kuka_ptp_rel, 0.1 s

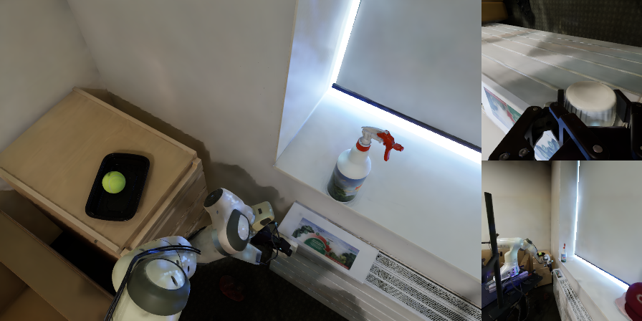R joints 40 94 -44 -90 35 139 29, 506 -185 -169, -28 -58 -76, 52 58 -63, 63. Camera 150 6 1024, 51 -8 -85, -15 -99 0

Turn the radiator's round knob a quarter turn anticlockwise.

PTP_REL {A1 -0.20, A2 -0.59, A3 0.31, A4 -0.40, A5 -0.75, A6 0.32, A7 0.36}
GRIP(77.7)
